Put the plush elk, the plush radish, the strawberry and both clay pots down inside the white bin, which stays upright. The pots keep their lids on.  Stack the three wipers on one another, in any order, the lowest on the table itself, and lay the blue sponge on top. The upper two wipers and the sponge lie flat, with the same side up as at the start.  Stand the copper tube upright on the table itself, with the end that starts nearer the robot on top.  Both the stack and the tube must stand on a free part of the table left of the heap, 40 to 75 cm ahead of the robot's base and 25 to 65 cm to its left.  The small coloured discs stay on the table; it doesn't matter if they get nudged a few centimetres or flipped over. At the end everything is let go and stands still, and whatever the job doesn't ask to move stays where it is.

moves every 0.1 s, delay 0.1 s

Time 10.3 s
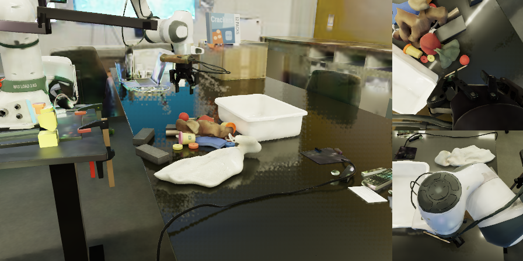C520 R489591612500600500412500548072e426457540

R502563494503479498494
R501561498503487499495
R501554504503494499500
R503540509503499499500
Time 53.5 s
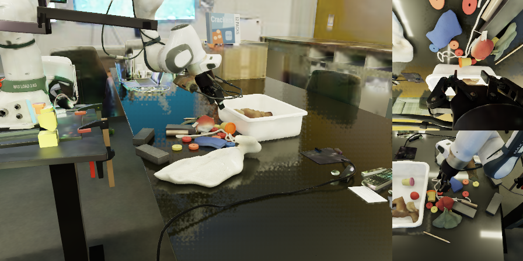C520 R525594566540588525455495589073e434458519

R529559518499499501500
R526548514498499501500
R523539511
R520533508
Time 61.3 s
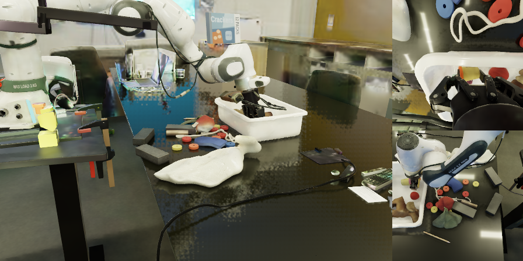C520 R564616561525597494469514594058e445505529

R497501500
R497501500
R498500500
hold
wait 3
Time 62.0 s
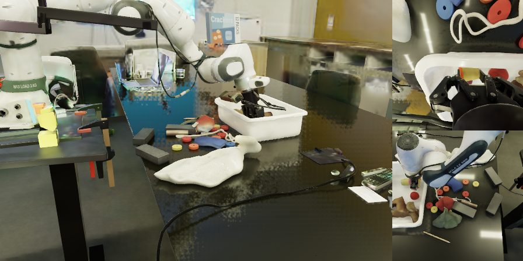C520 R564616561525597494469514594057e445505529

hold
hold
hold
hold
R501500500500500500514
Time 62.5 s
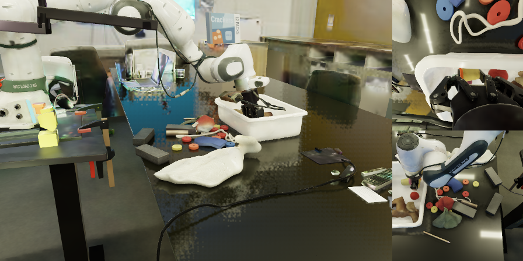C520 R563616561525597494469514594057e445504529

R501500500500500500511
R501500500500500500511
R503498501500500499506
R507494501
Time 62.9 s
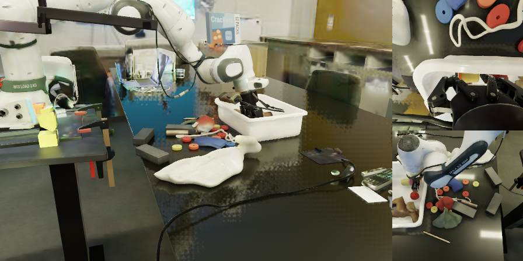C520 R562618561523597493469514594068e445504529

R507493501
R507493501
R506494501
R504496501
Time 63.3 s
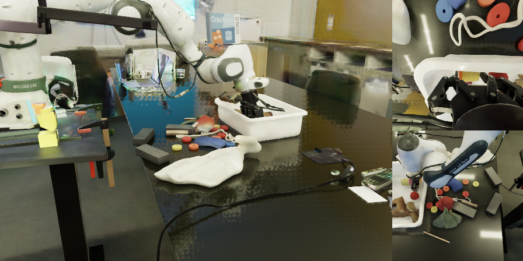C520 R563617561524597494469514594068e445504529

R503498501
hold
R497484499500501501500
R493469497500502503500
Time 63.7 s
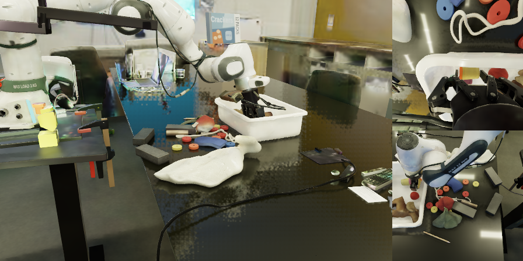C520 R564615561525597494469514594068e445503529

R491445497499501503500
R488427495499499504500
R477420498498490505500
R465421499498481506500
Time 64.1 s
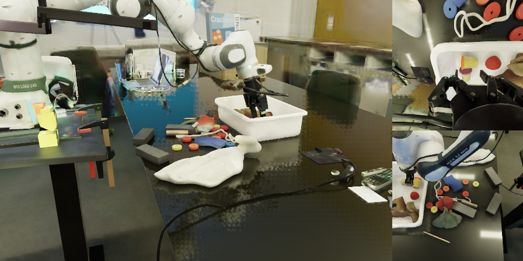C520 R566601562526596494469515594068e445494528

R450445503497469507505
R440468504496461507505
R433489505495457507506
R432499506495455506500
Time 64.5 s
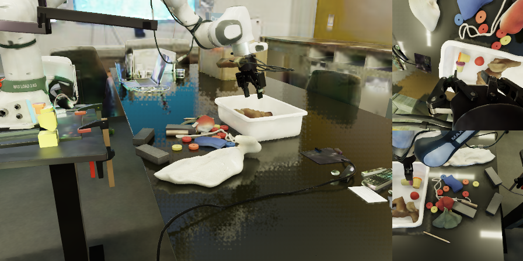C520 R558584566523597499445514582073e441475525

R431501506494454507505
R432498505493454508500
R434495505493454508506
R435493505493454509500
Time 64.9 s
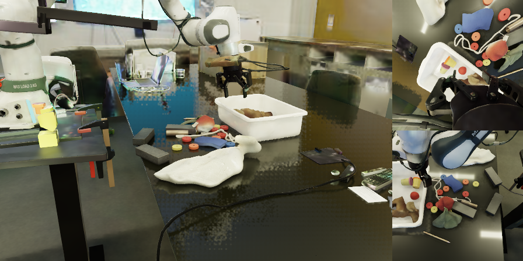C520 R540585570515599502415511551079e438465520

R436493504493455509505
R438494504493455508500
R442495503494456507500
R446495502495458506500
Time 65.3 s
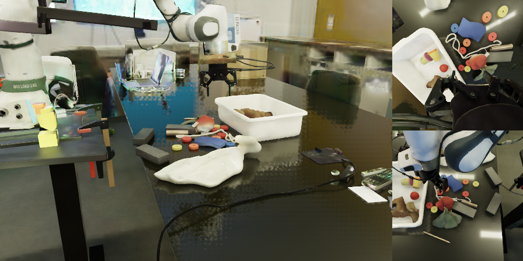C520 R523585574505600501401505510084e435459517

R460499503497468504500
R473502504499478502500
R485502501500486501500
R493500499500491500500
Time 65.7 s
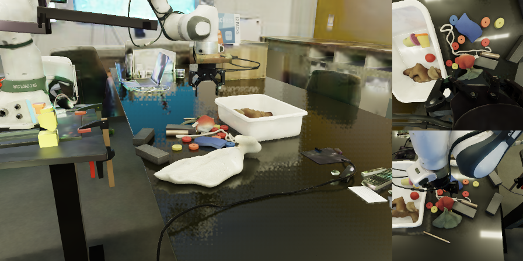C520 R512586578500600500402500482084e433456516

R497498497500494499500
R499497497500495499500
R499497497500495499500
R499497498500495499500
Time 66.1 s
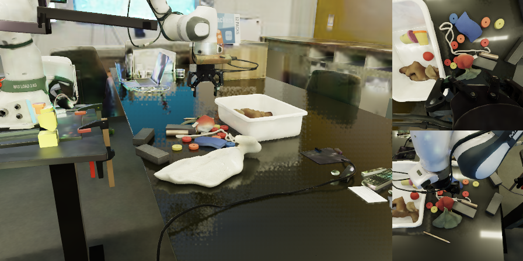C520 R511586578499600500402499479084e433456516

R499497498500497499500
R499497498
R499497499
R500498500
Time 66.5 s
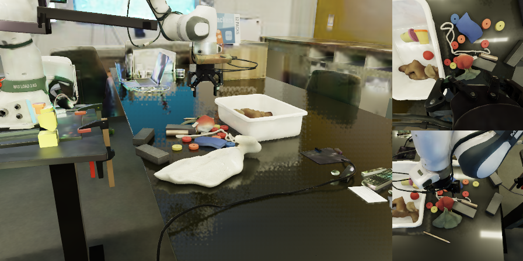C520 R511586577499600500403499476084e433455516

hold
hold
hold
hold
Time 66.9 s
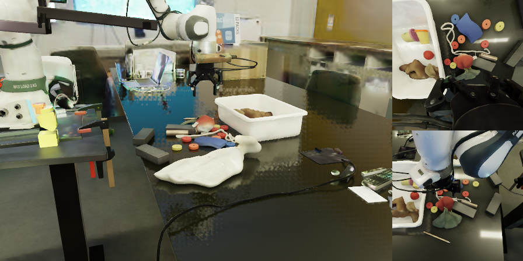C520 R511585577500600500403500475084e432455516

hold
R505517503501502499500
R509533506501503497500
R508551506501503497500
R505564507500503499500
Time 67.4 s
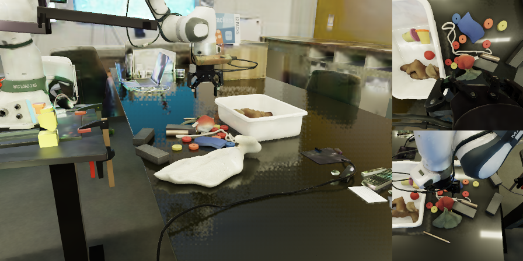C520 R512588577502600501403502475084e433457516

R504562508
R506554508
R509542508
R510534507
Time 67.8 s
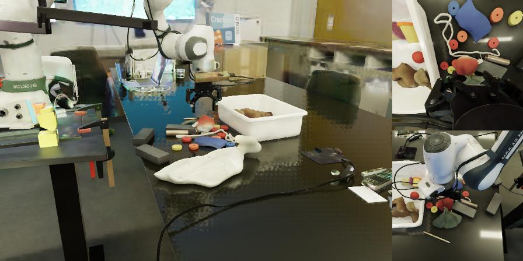C520 R510604577501600501403502475084e438465518

R510531506
R509530505500502499500
R509527505
R508524505
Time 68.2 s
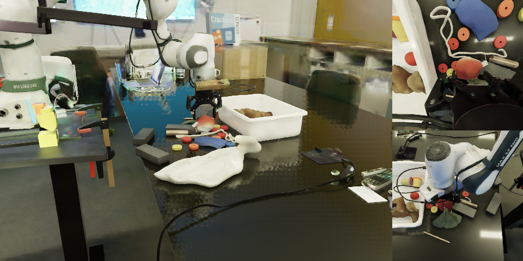C520 R511611578501600502403502475084e440470519

R504517502499501500500
R500511500498500502500
R500507500
R501506500
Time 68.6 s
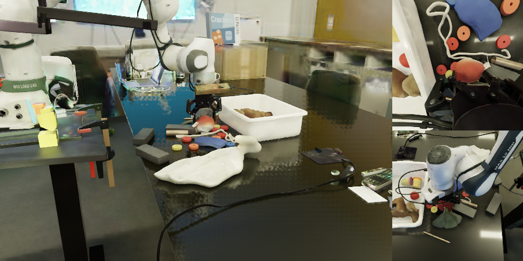C520 R511614577501600502403502475084e441472519

R501506500
R501506500
R501506500
R502506501
R502505502
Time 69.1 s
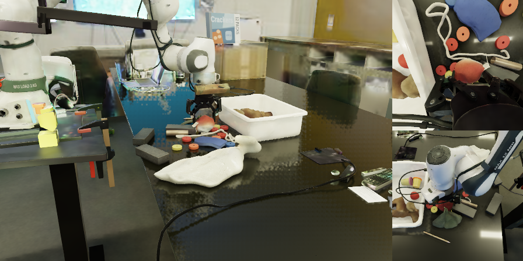C520 R510614577500600501403501475084e442472520

R502504503
R501503502
hold
hold
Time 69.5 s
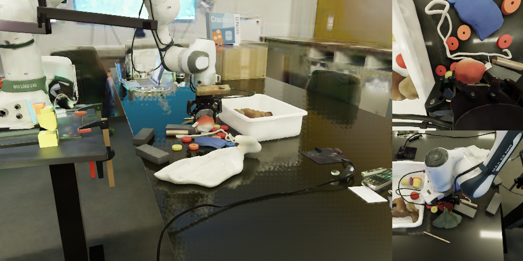C520 R511616578500600500403500475084e442474520

hold
R500499498
hold
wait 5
R499498500500500500460
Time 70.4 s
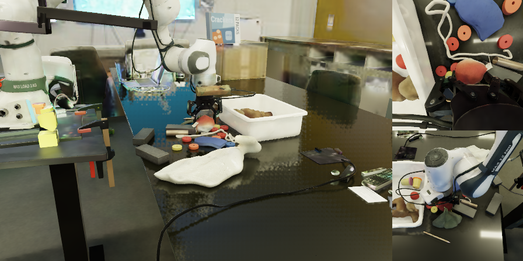C520 R511616577500600500403500475084e442474520

R499498500500500500460
R499498500500500500460
R499499500500500500460
R498500500500500500460
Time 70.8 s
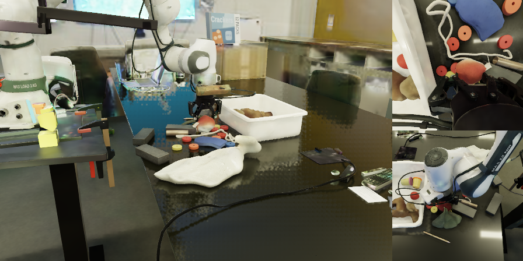C520 R511616577500600500403500475066e442474520

R498500500500500500460
R498500500500500500460
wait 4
R495482496499499502490
R491464494499498503490
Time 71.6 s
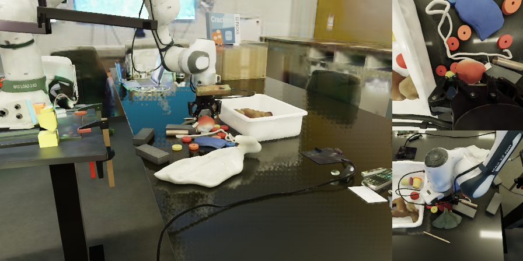C520 R511615578500600500403500475066e442473520

R491441494499498503490
R491423495
R496413495501503500490
R500410495502507499490
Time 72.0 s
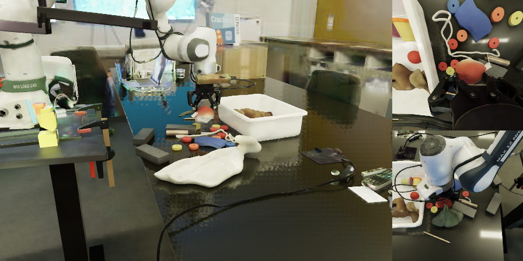C520 R510605577498600499403498474066e439466519

R519429498506519496490
R537448501510530494490
R550476504512538493490
R559496508514542492490
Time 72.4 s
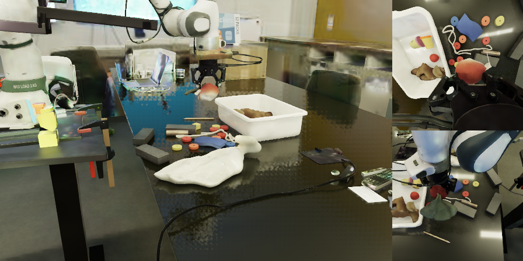C520 R516580577503600505400504493066e431453516

R563507510515542492490
R565511513515542492490
R565510514515541493490
R566508514515541493490
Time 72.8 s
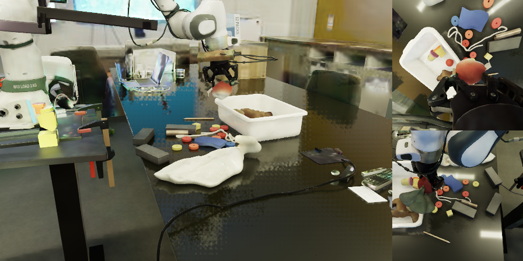C520 R529578577514598513405510529066e433455516

R566505513515541493490
R567505512515541492490
R566505511515540492490
R566506510515540492490
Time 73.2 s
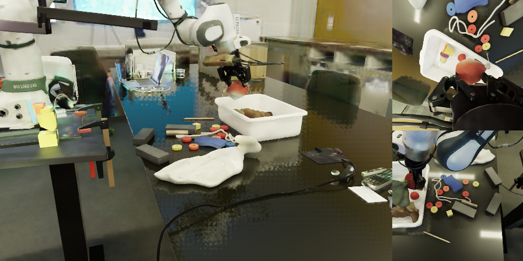C520 R548578578530594517428510569066e437463522

R566512510515540492490
R566518509515540492490
R557541509512534493490
R549563509510527493490
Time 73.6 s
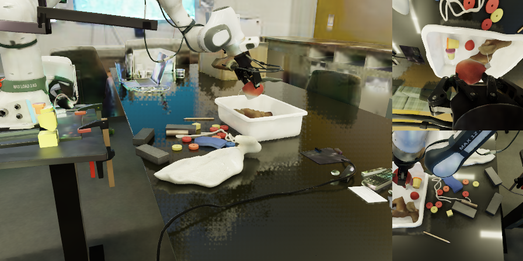C520 R564579579543589514461504592066e439473530

R534574508507516494490
R524577506504508495490
R517562504502503497490
R515546501501501498490
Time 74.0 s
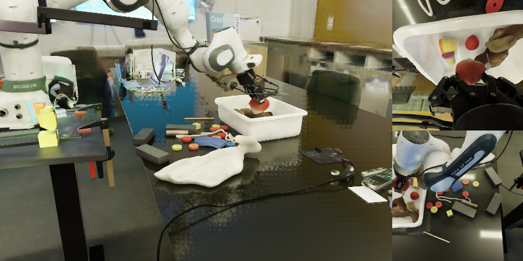C520 R570597580548587511476501597066e442491536

R513531501
R511525500501501500490
R508524498
R505526497500501502490
